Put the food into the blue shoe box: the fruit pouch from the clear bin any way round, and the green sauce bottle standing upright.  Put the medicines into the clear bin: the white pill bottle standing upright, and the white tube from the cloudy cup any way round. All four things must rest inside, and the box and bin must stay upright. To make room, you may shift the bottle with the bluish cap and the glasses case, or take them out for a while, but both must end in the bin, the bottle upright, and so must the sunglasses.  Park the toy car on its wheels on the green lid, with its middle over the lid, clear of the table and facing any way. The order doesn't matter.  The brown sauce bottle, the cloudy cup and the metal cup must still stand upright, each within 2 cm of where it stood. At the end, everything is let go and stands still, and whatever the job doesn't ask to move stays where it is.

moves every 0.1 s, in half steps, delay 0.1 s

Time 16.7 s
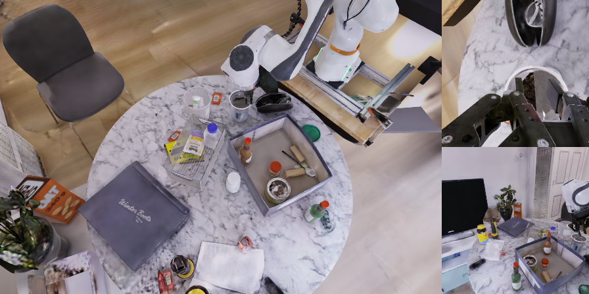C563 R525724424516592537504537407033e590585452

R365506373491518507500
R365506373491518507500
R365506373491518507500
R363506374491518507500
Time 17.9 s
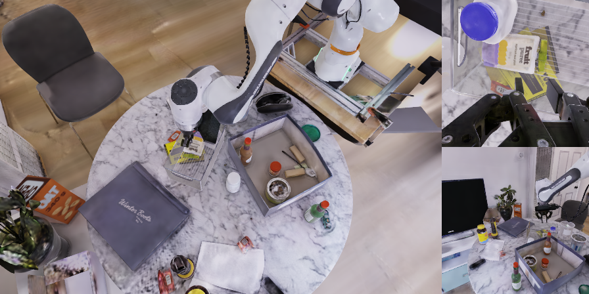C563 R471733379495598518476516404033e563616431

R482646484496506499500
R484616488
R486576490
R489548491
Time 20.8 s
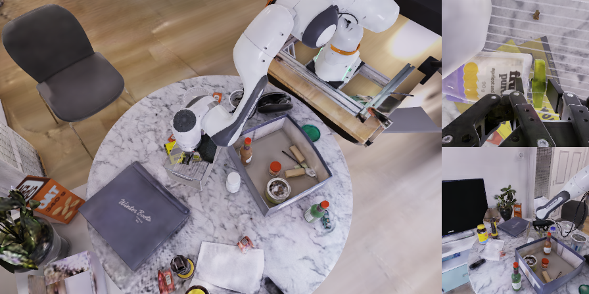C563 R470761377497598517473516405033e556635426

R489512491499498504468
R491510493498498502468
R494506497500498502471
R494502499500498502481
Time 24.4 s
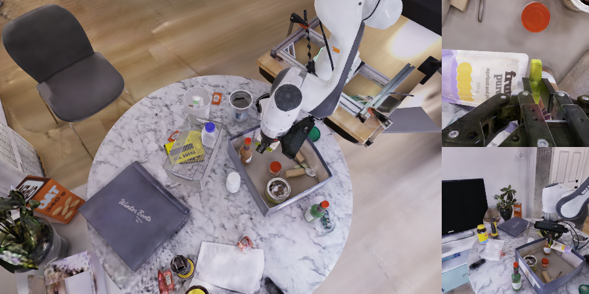C563 R539731370498599512443509418018e592589437

R510494511
R510496511
R507498509
R505500505
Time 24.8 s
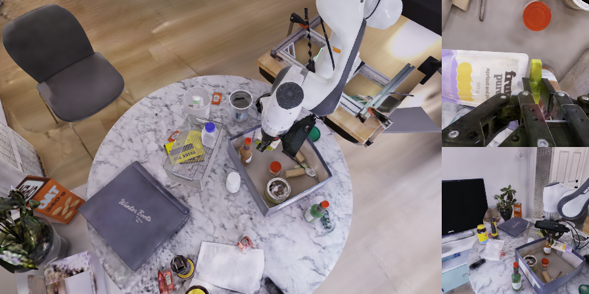C563 R540730371498599512442509419018e593589438

hold
hold
hold
hold
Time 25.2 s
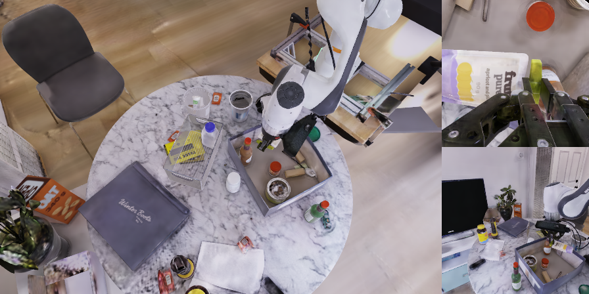C563 R540730372498599513442509419018e593588438

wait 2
R500514500500510500490
R502528502500520500490
R502558502500518500490
R502586500500512500490
R497616496
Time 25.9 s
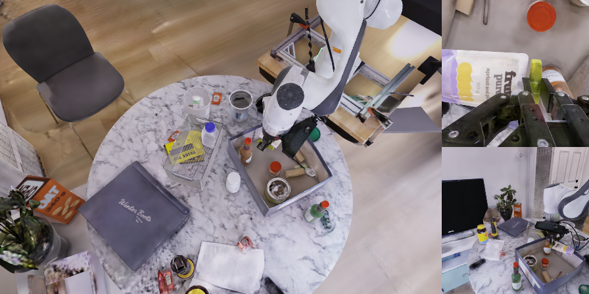C563 R541732373499599514437510423018e592589437

R493634493
R491636491
R488632489
R486608484
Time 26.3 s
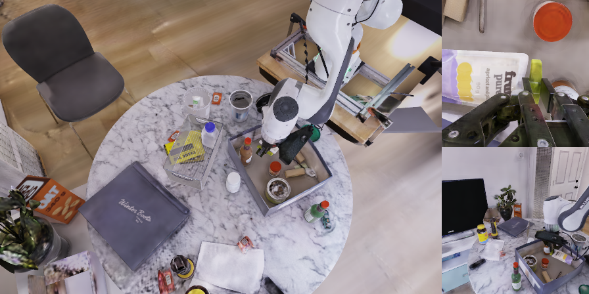C563 R543748374500599514436511424018e587596430

R483586480
R483556480
R483534480497498505490
R483520482497498505490
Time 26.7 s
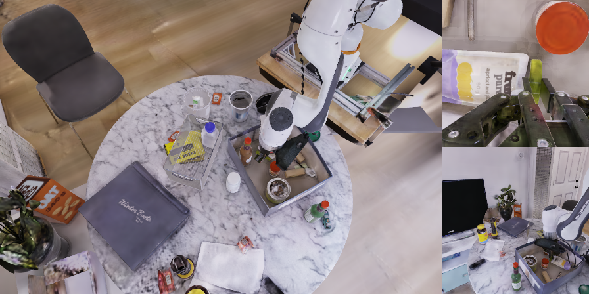C563 R543759374501599514435512425018e582602425

R486516484497498505490
R488514488
R488516489
R491516491497500505515
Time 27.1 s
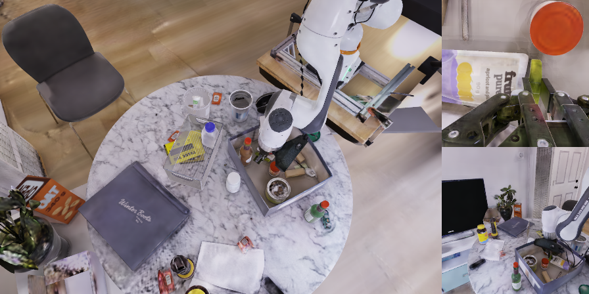C563 R542759373500599514435511424018e582603424

R493512493498500502515
R495508497500500500515
R498502498500500500507
hold
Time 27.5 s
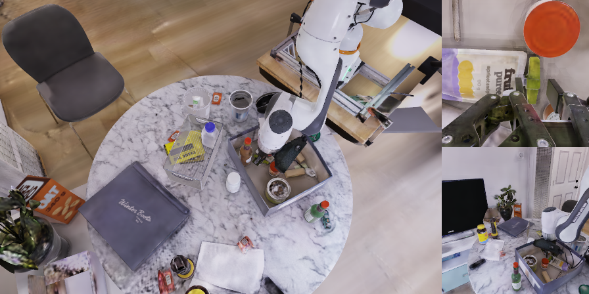C563 R541761372499599513436509424033e582604423

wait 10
R502468502
R502436502
R513386490498500500500
R526346482496498499500
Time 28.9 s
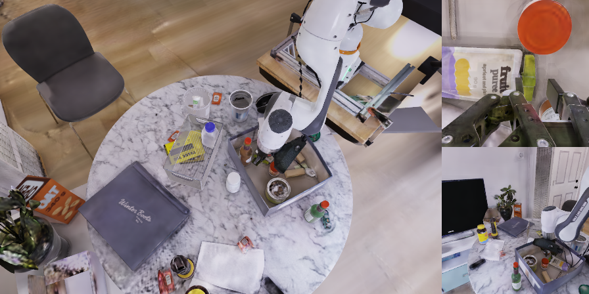C563 R540758371498599512436508424033e583603424

R555332458495498497500
R577334441493498495500
R596362420495496495528
R606388407495496495528
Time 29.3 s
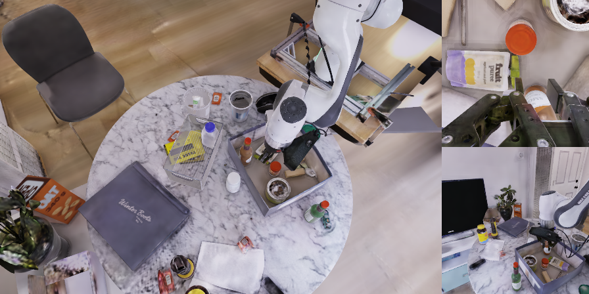C563 R543739364497600509436505423033e590594431

R607410396495498495525
R603420387495500495516
R599424381495502495506
R596424378495502495500
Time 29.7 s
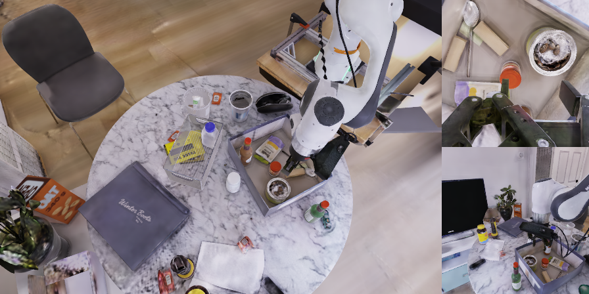C563 R561722345497600504439501421061e599589433

R596428374495502495500
R595436372497502494500
R586470379499502494500
R577504386501504494500
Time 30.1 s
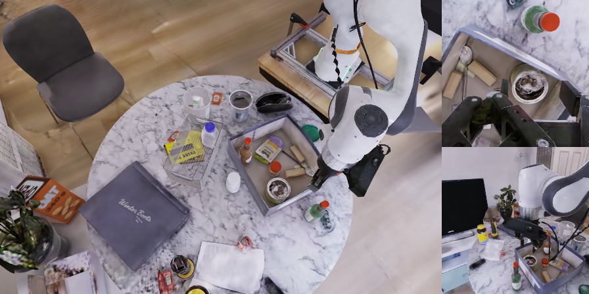C563 R575710327497600499440498420061e603590430

R548542421503504494500
R522568453505504495500
R503570475505504495500
R494560483
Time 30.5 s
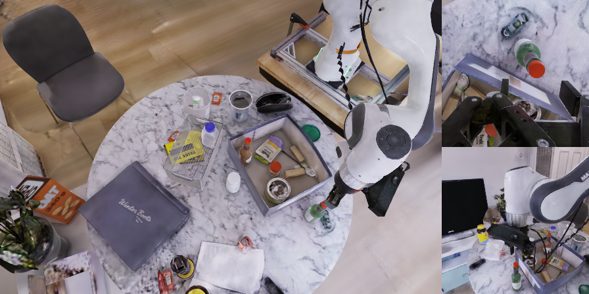C563 R584715317499600500439499421061e603594423

R492548483
R492542483
R492548485
R492558487
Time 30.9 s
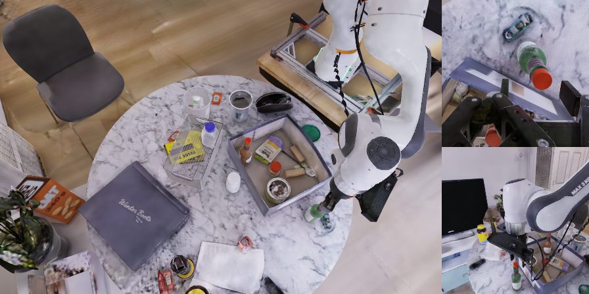C563 R584722317501600501439501421061e601598419

R492560489
R493560491
R495542491
R494524489
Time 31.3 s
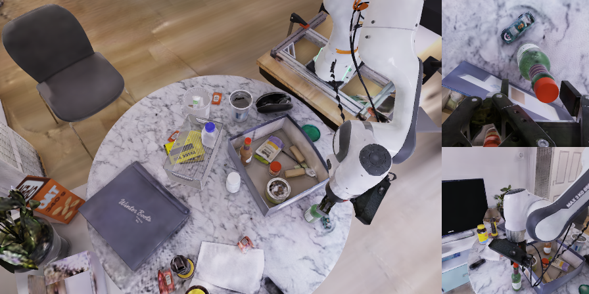C563 R584730317501600501439502421061e600601416

R494510489
R494502489
R494500489
R494500489
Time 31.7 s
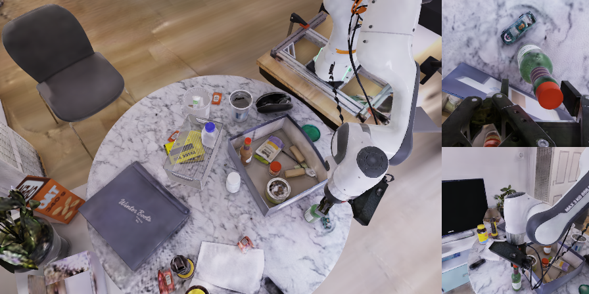C563 R584732317501600501439502421061e600602415

R497502490
R497504492
R499504494
R500504498
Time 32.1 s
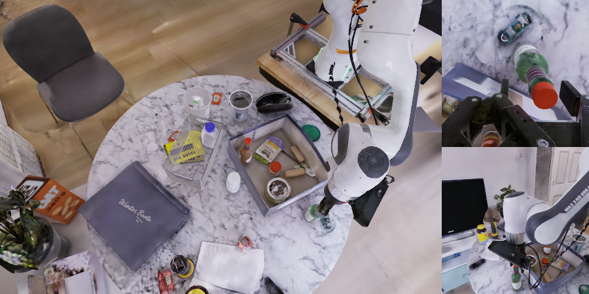C563 R584732316500600500438501421061e600602415

hold
hold
hold
hold
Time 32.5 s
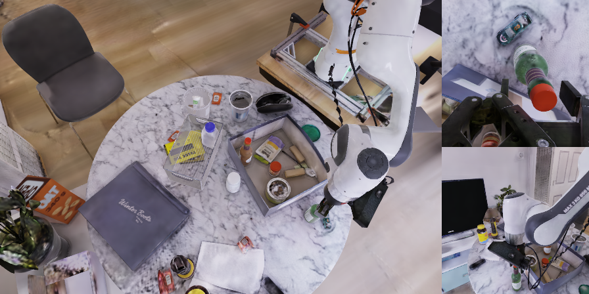C563 R584733316500600500438501421061e600603414

hold
R499500496
R499502490
R499502490
R499504494
R500504498
hold
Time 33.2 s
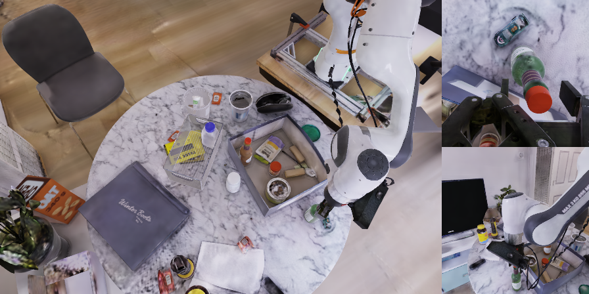C563 R583733314500600500438500421061e600604414

R500500500500500500460
R500500500500500500460
R500500500500500500460
R500500500500500500460
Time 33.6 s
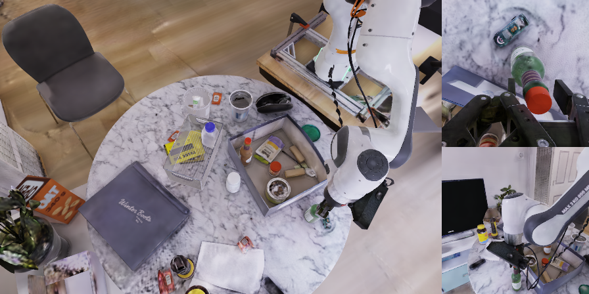C563 R583733314500600500438500421043e600604414

R500500500500500500463
R500500500500500500472
R500468500500500500472
R500436500500500500472
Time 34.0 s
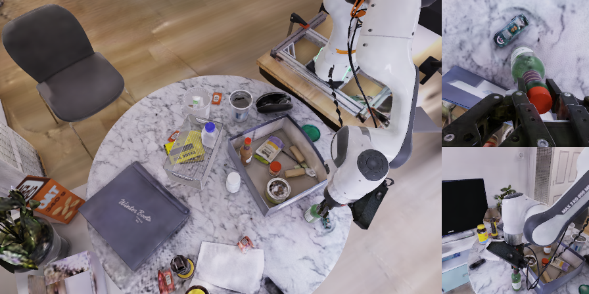C563 R583733314500600500438500421028e600603414

R499382504
R499336510
R498304533
R501292550
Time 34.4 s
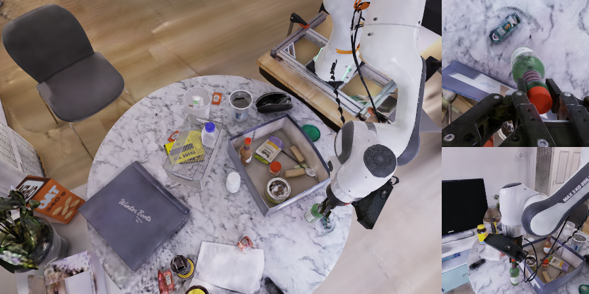C563 R581721312499600499438499422028e601600417

R493314592
R481342624503496495490
R468398662503494494490
R461442687503494494490
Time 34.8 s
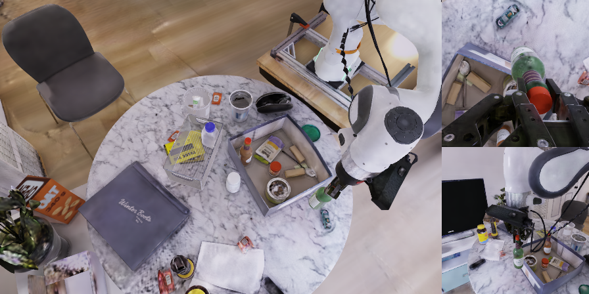C563 R578695320497600499437498423028e605589430

R476514659501494494490
R490570620501494496490
R508606572497494496490
R515622538497494496490
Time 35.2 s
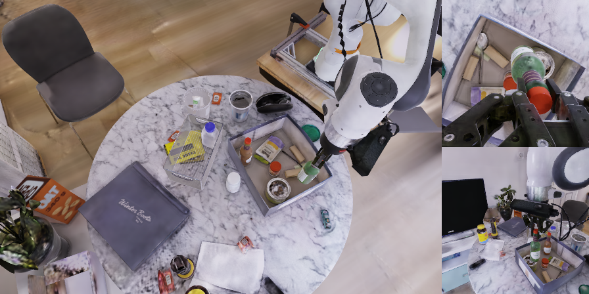C563 R572697339498600502437500423028e607583442

R511624521495494497490
R503620510495494497490
R499614506
R495608505
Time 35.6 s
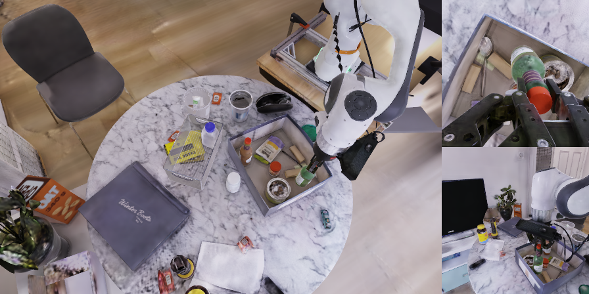C563 R574717343500600501437501422028e604586437

R495584505
R494564503
R496532503
R496508501
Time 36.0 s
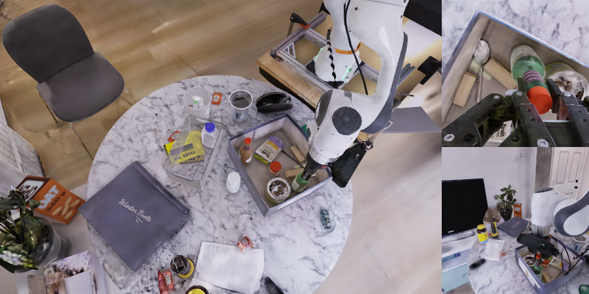C563 R574731343501600501438501421028e601591430

R500500500500500500490
hold
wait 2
R500500500500500500522
R500500500500500500522
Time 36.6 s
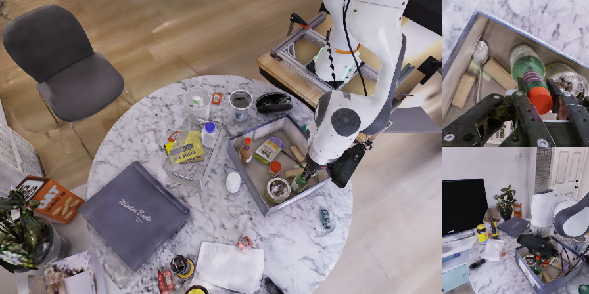C563 R574732343501600501438501421028e600591429

R500500500500500500522
R500500500500500500515
R502466502500502500505
R502432502
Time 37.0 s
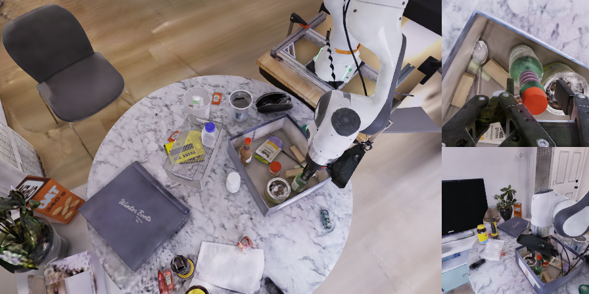C563 R574732343500600501438501422051e600591429

R523404477500530500500
R546384455502556500500
R577440427502576498510
R594504406501584496510
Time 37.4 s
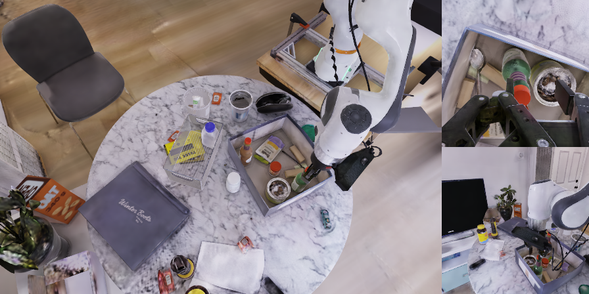C563 R576721337499600500426499433052e603590430

R597572402501588496508
R589620399503588494500
R571650401503566495500
R557664401501544496500e530624367
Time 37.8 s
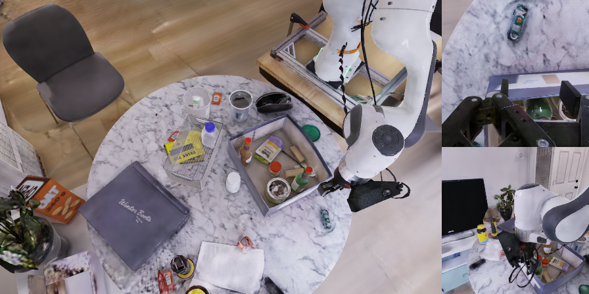C563 R591727324499600500405499469061e607596421

R536664424499526496500e532622384
R520656443500514498500
R509632462498508498500
R500610474
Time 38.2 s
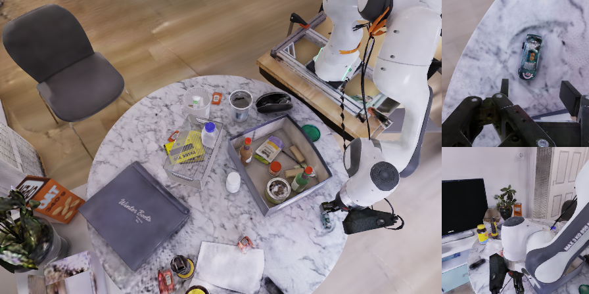C563 R598752315499600501402499482061e611611405

R496582482e525564460
R496562486e532550469
R500536488
R504516487
